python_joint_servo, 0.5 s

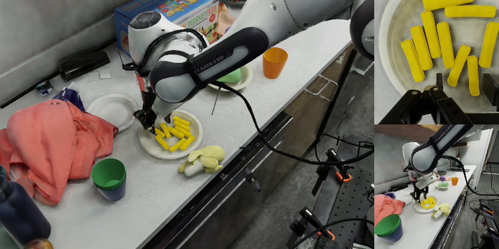R joints -7 33 17 -98 -11 128 31, 660 93 21, -3 -1 -100, 27 96 -1, 52. Camera 247 611 802, 34 -55 -77, -86 -52 -1
arm.servo_j([-0.115, 0.569, 0.294, -1.705, -0.200, 2.226, 0.535])
arm.gripper.move(0.052)

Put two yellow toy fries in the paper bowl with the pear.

arm.servo_j([-0.114, 0.559, 0.290, -1.744, -0.203, 2.284, 0.565])
arm.gripper.move(0.053)
